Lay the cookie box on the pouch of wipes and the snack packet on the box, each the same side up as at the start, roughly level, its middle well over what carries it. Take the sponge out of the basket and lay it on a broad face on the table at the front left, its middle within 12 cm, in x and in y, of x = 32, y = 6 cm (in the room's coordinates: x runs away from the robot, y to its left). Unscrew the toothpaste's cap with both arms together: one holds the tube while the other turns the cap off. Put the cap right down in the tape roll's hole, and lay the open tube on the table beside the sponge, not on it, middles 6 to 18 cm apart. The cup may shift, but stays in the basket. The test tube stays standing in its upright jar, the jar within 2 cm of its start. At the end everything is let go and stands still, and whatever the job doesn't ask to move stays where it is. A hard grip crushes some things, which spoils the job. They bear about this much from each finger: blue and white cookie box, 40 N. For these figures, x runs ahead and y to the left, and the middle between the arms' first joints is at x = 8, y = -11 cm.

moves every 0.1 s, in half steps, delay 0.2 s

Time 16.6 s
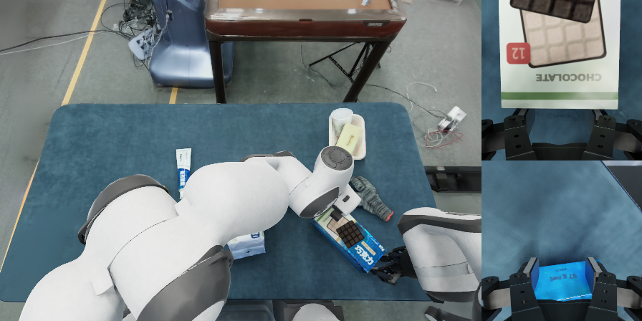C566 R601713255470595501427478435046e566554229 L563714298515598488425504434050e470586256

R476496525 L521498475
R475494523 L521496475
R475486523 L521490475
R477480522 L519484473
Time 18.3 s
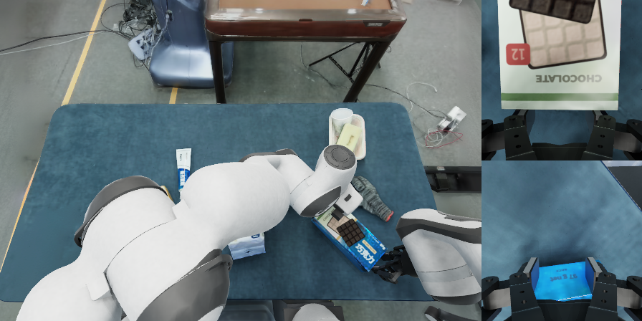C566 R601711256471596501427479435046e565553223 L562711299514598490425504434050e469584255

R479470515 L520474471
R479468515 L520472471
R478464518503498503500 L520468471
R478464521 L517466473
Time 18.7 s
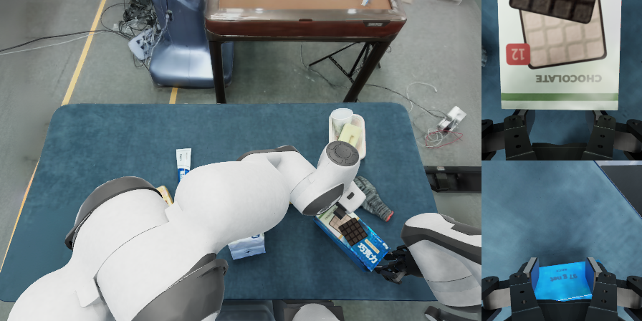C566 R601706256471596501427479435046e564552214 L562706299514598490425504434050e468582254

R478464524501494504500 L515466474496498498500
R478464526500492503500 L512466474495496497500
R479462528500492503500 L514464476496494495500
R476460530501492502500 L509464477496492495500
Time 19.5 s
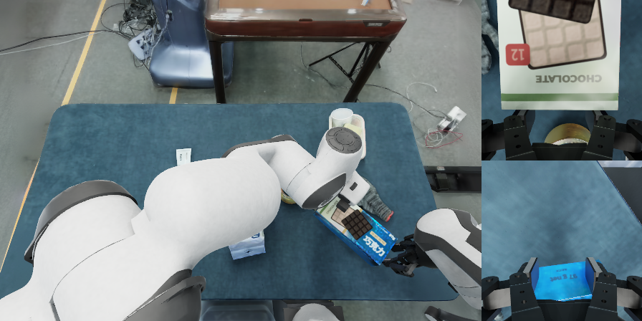C566 R601692262471596499433478429046e558551200 L558692301515598491431503428050e463574250

R472476529500492503500 L512476480496494495500
R474486522501496504500 L518488477496496495500
R476494518 L522494476
R476498512 L526498475
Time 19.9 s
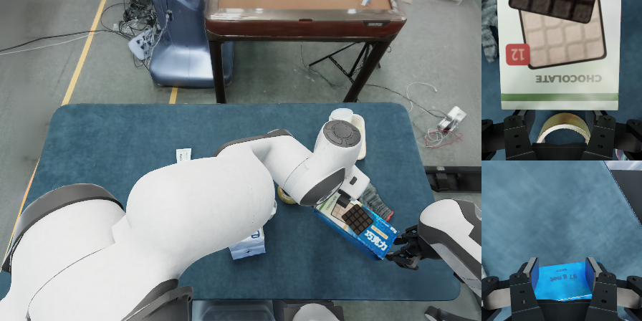C566 R600688265471596497437478426046e557552198 L556688302515598491435503424050e460571248

R477498514 L526496475
R477498514 L526496475
R477498514 L526496475
R477498514 L526496475
R477498514 L526496475
R475496520503496503500 L522496479
R473494527503494503500 L516494482497496497500
R468492542501488504500 L507492489497490497500
R464492551501484504500 L499488493499486496500
R462490558501482504500 L497488497499484496500
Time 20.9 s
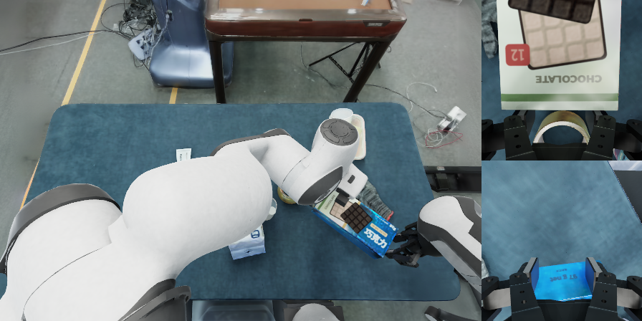C566 R600687267472596496439479424046e557551199 L555688303515598491437503423050e460571248

R461490556501482504500 L495488497499484496500
R458490556499482506500 L496488495498484494500
R458490556499482506500 L496488498498484494500
R454490554501482507500 L496486498499484496500
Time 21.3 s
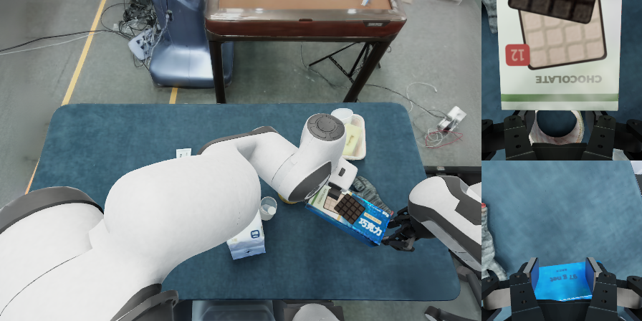C566 R597685277473596492450479416046e559551206 L547686307516598494448503415050e456568246

R455490553502482506500 L497486497499484496500
R451490551499482506500 L496486495499484496500
R450490552499482506500 L496488498501484494500
R449490551499482506500 L497488500501482494500
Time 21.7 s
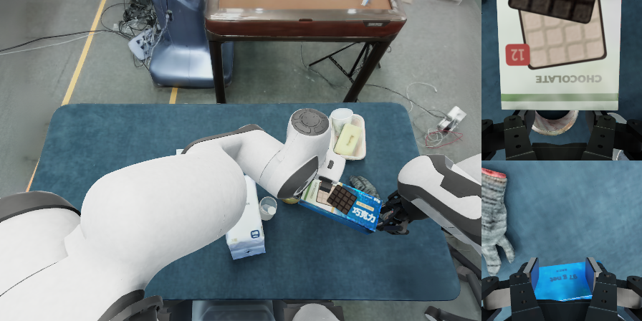C566 R594684287474596489461479411046e559551213 L541685310517598495459502409050e453565244

R449490548499482506500 L499488498501482494500
R445492546499482506500 L497488497499484496500
R443492547499482506500 L497488500501484494500
R443492545499482506500 L497488500501482494500
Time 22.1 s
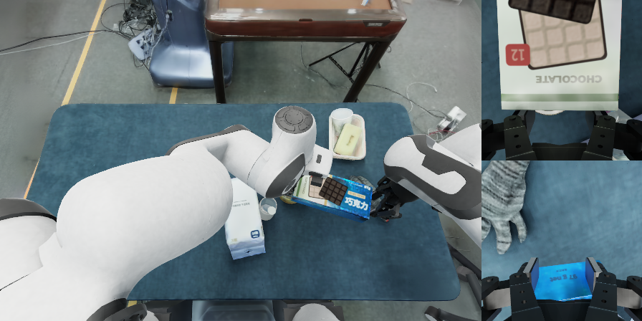C566 R589682296476596486472479406046e559551220 L534683312517598497471503404050e451563242

R442492543498482507500 L499488498502482496500
R441492541498482507500 L499486498502484496500
R440492540498482507500 L498486501502484496500
R438492538498482507500 L497488500503484495500
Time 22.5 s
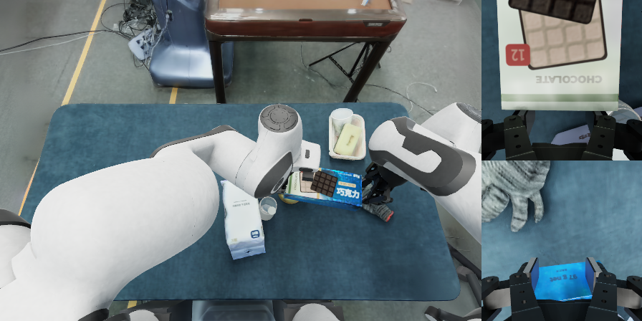C566 R585682304478596483483479404046e558552225 L528682313517599499483502402050e448561239

R437494537498482507500 L497488500502482493500
R437494534498480507500 L498488501502482493500
R436494532498482507500 L498488501502484496500
R433492529497482505500 L498488501502484496500
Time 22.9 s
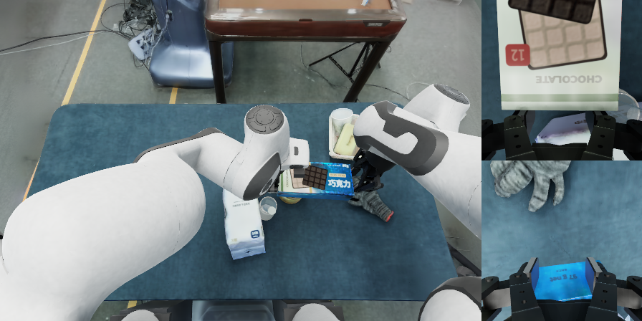C566 R579681312480596480496479402046e556553231 L521681314517598502496503400050e446559237

R432492528497482505500 L498488501503482495500
R432494528497482505500 L497488503503482495500
R432494525497482505500 L500486503503484495500
R433496522495482507500 L500486503505484496500
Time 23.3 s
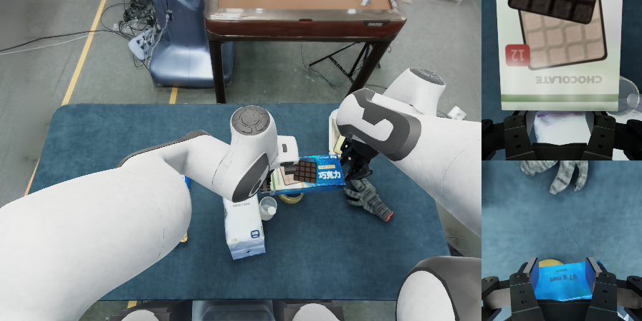C566 R571679321483596478510479403046e554555237 L513681314517599504510502401050e443557233

R434494518497482505500 L501486502505484496500
R445496506495488507500 L511488501505490496500
R452496501497492505500 L517490504503492495500
R450498503497490505500 L515490506503492495500
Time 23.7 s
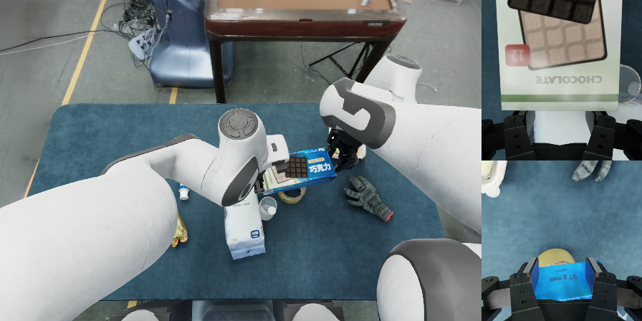C566 R565679326486596476521479404046e552556241 L508680314516599506521502402050e441556231

R447498502497490505500 L512490505503492495500
R452498498495492507500 L515488506506494495500
R459496495495494507500 L521486506506496495500
R456498495495494507500 L521488506505496496500
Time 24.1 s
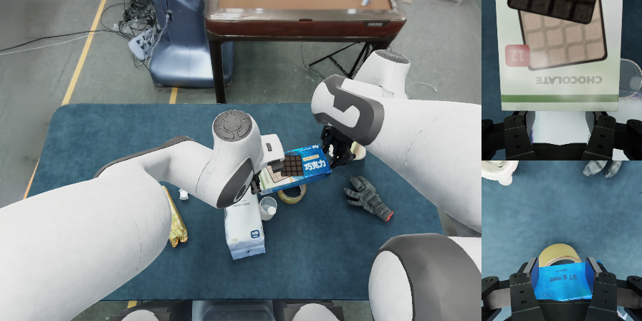C566 R562679329487596476525479405046e551556242 L506680313515599506525502403050e440555230

R452498496497494505500 L516488507505496496500
R452498496497492505500 L516488507505494496500
R458498493497494505500 L519488507505496496500
R463500489494496505500 L526490509505498496500
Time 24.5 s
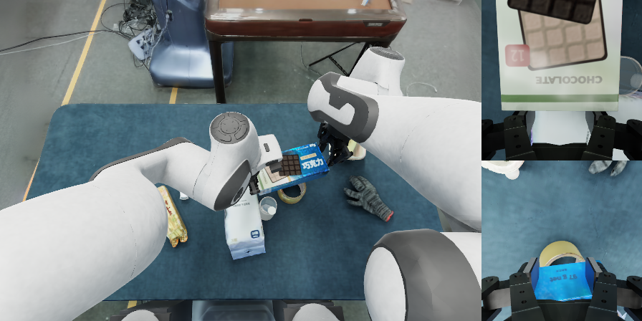C566 R560678330488596475528479406046e550557243 L504680313515599507529502404050e439555229

R467500488494498505500 L527490511503500495500
R467498488494498505500 L527490511503500495500
R467498486497500505500 L527490511503500495500
R467498486497500505500 L528490508505500496500
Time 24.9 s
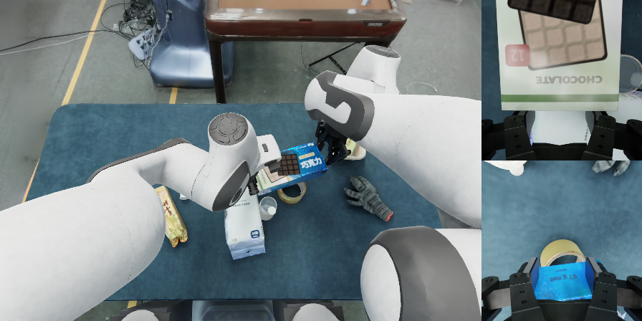C566 R559679331488596474530479407046e550557244 L504680313515599507530502405050e439554228

R467498486497500505500 L528490508505500496500
R467498486497498505500 L526490509505500496500
R467498486497498505500 L526490509503500495500
R467498486497498505500 L526490509503500495500
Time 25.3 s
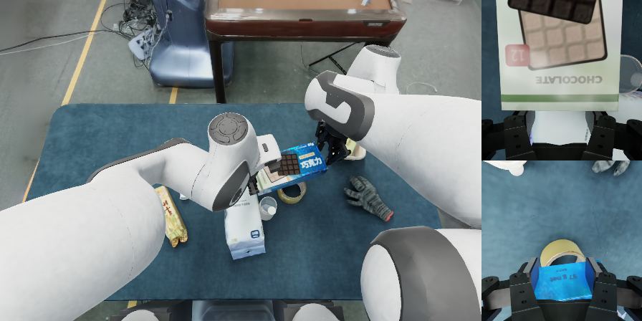C566 R559679331488596474530479407046e550557244 L504680313515599507530503405050e439554228

R461498491497496505500 L523490509503498495500
R455498493497496505500 L519490507505496496500
R443498500495490504500 L509488505505490496500
R436498504494486505500 L504486505506486495500
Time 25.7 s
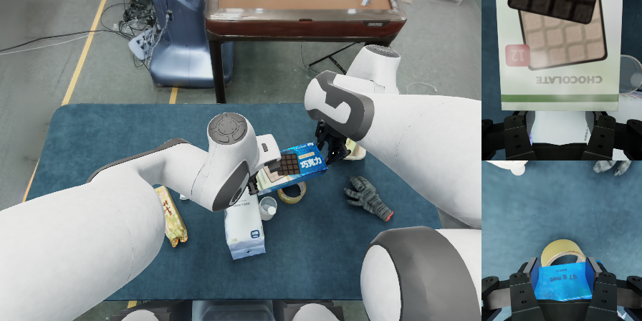C566 R558678331488596475531479407046e550557244 L503680313515599507531502405050e438554228

R428496508494482505500 L498486504506484495500
R429496505494482505500 L498486504506484495500
R428496500494482505500 L500486503505484496500
R428498500494482505500 L500486503506484498500
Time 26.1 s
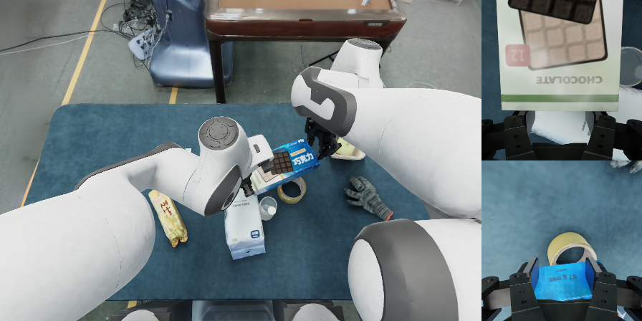C566 R551678335491596473540479411046e548559247 L499680311514599509541502409050e437553225

R428498498494482505500 L500486503507482496500
R428498495494482505500 L498486501507482496500
R427498490494482505500 L498486501506484495500
R429498489494482505500 L500486503506484495500
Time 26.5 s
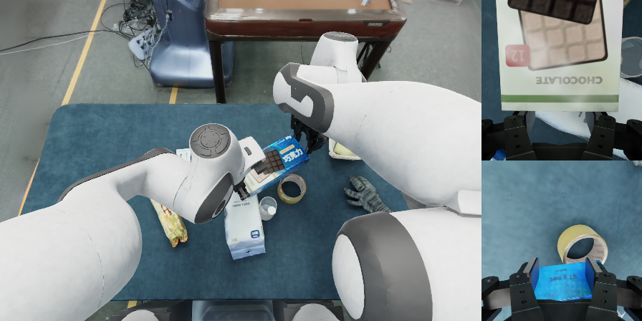C566 R543678339495596473551479417046e545560250 L493679308512599510553502415050e434552221

R430498488493482504500 L500486503507484496500
R430498485493482504500 L500486503507484496500
R432498481493482504500 L500486500507484496500
R432498478493482504500 L500486500507482496500
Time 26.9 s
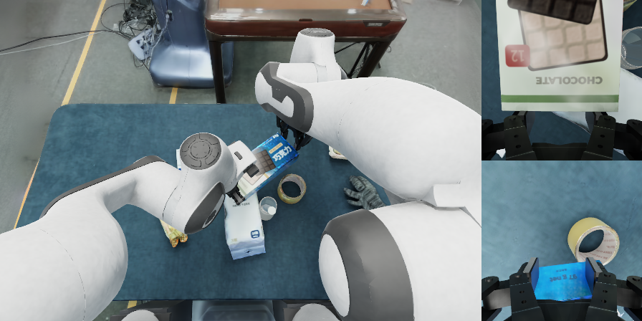C566 R534678342498596472561479424046e542562252 L489680305511599512563503422050e432551217

R434500474493482504500 L502486499507482496500
R436500473493482504500 L501486502507484496500
R438500469493482504500 L503486500507484496500
R438500469493482504500 L504486499509482495500
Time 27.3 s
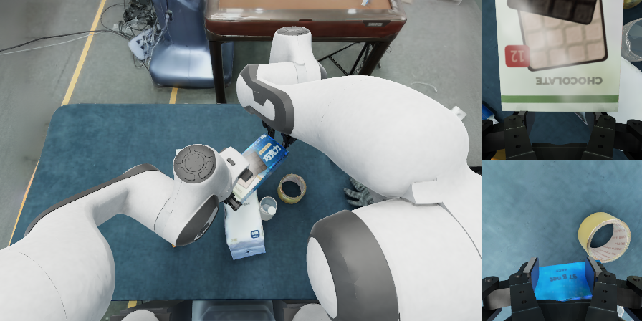C566 R524678343502596472572479434046e539563254 L484680300508599513573503432050e430551212

R439500465493482501500 L503484497509484495500
R442500462491482502500 L503484497507484496500
R444502458491482502500 L505484496507484496500
R447502455491482502500 L507484496507484496500
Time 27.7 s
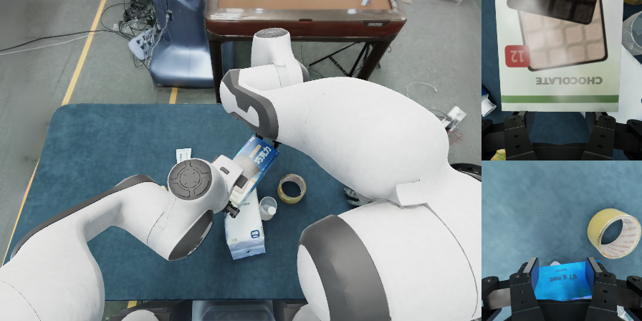C566 R516678342505596473579479442046e537563254 L482680295507599514581503441050e428550207

R449502454493482501500 L509486495507482496500
R451500450493482501500 L509484495507482496500
R455500446491482502500 L511484494509484498500
R457500445490482501500 L512484493507484496500
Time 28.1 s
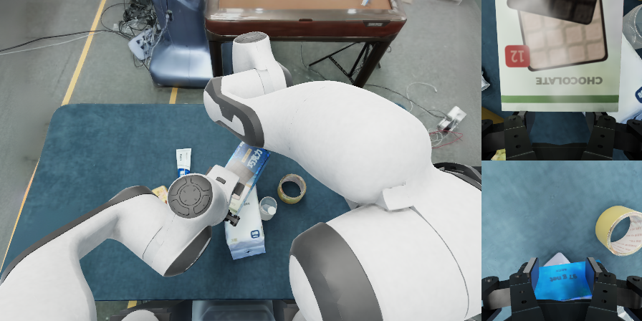C566 R509678340509596474586479453046e535563253 L481680288504599515588503452050e427550201

R460502442492482499500 L514484491507484496500
R464502441492484499500 L513484494507484496500
R475500448493490501500 L512484505507490496500
R482500450491492502500 L513484510507494496500
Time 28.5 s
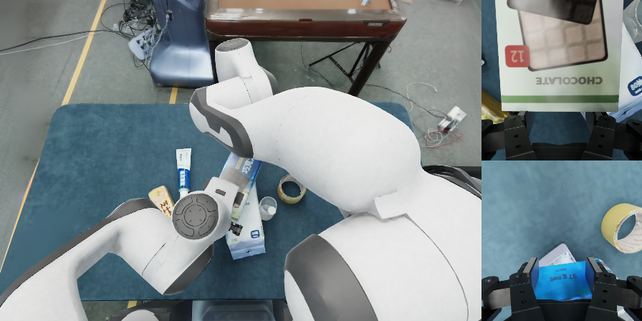C566 R502678335513596476592479466046e533563251 L482681280501599516594505465050e426551195

R482502453493492501500 L513484513506492495500
R479502450492490499500 L512484508507492496500
R480502451492492499500 L512484511507494496500
R486502455490494501500 L510484515507496496500
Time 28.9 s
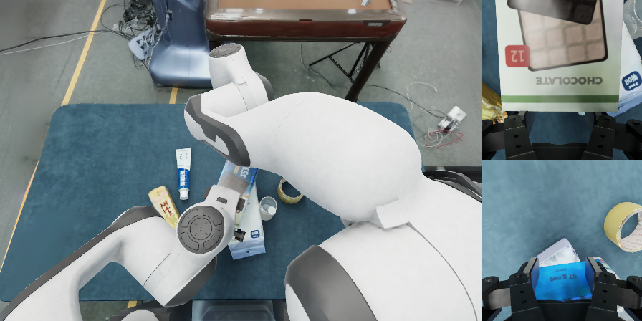C566 R500678333514596476593479470046e533562250 L483681278501599517595505470050e425552192

R487502453492494499500 L511484517505496496500
R484500453492494499500 L510484515505494496500
R483500452492492499500 L509484514506494498500
R490500456492496499500 L508482519507496496500
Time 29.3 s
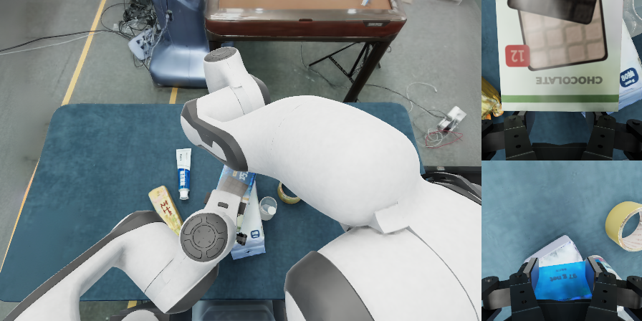C566 R499679331515596477594479474046e533561249 L483681275500599516596505473050e425552190

R492502460492498499500 L508484525507500496500
R492502462492500499500 L505484527507500496500
R492502462492500499500 L505486527507500496500
R492502462492500499500 L505486527507500496500
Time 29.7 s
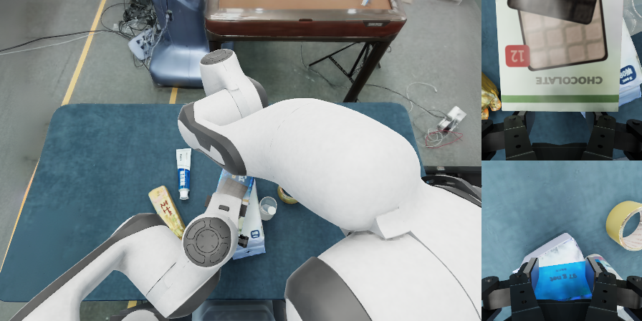C566 R498679330516596477595479476046e533561248 L484680274499599517597505476050e425552189

R492502462492500499500 L505486527507500496500
R492502462492500499500 L505484527507500496500
R492502462492500499500 L506484529507500496500
R491506461492496499500 L510486525507496496500
R490510459492492499500 L515486521507492496500
R488514458492488499500 L521490519506488498500
R488518458492486499500 L524492519505486496500
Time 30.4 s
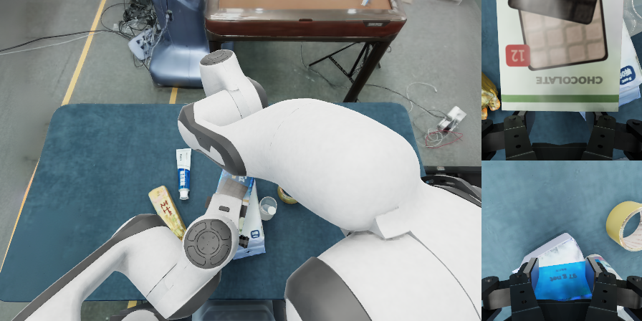C566 R497679330516596478595479478046e533561248 L485681273499598517597505478050e425552189

R488520458492484499500 L527498519505484496500
R488520458490484498500 L527502519506484498500
R490522456490486498500 L525506521506484498500
R491524458493486498500 L524508522506486498500
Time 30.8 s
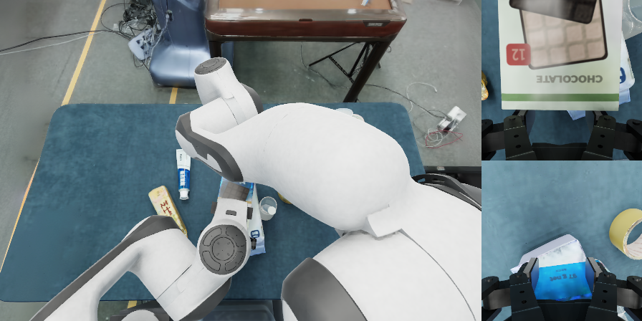C566 R496682328518596479597479490046e532561248 L490683271497599517599505489050e429552191

R494526458493488498500 L518512524506488498500
R497528459493490498500 L516514526506490498500
R501528460490496498500 L510514528506494498500
R502526462490498498500 L506512529506498498500
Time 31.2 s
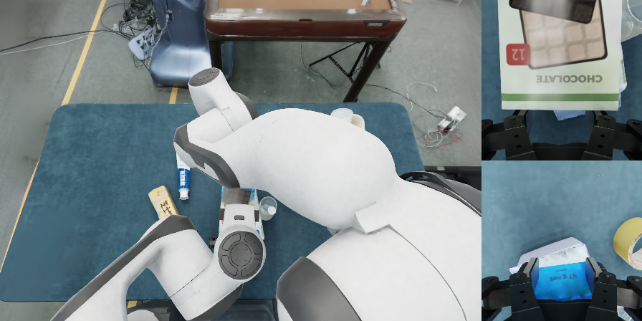C566 R495687327520596482598479498046e531562250 L494687269495599517600505498050e433551196

R502520465490500498500 L502504530506500498500
R499514464493500498500 L500498531506500498500
R499508480493500498500 L499498514506500498500
R500506497493500498500 L499502496506500498500
